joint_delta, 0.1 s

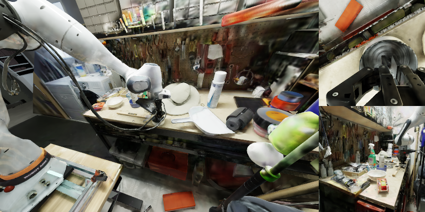R joints -25 25 -23 -114 13 137 -26, 410 -445 22, -3 0 -100, 51 86 -2, 13. Camera -24 -616 449, 78 27 -57, 28 -96 -8

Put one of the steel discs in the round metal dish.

R484511512513521504473487
